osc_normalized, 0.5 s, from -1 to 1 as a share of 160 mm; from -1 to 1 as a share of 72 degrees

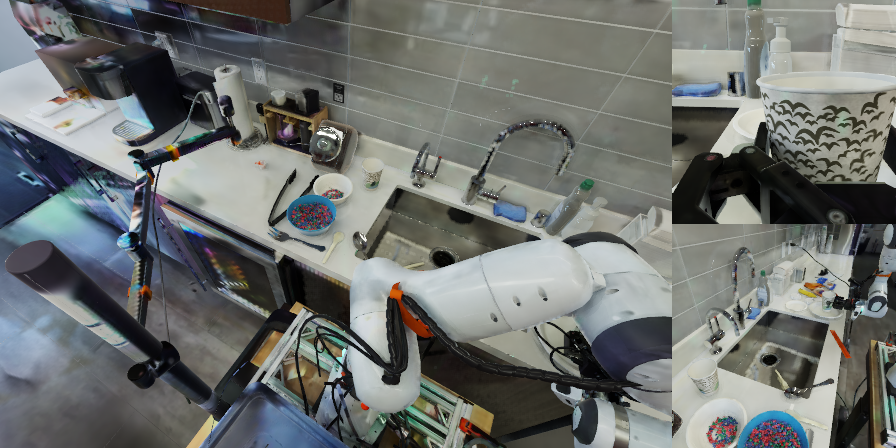R 403 -463 255, 100 8 4, 8 -100 1, 80. Camera -223 -43 1052, 55 34 -76, 52 -86 0

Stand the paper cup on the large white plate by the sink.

[0.001, -0.002, -0.002, 0.005, 0.001, -0.005, -1.00]
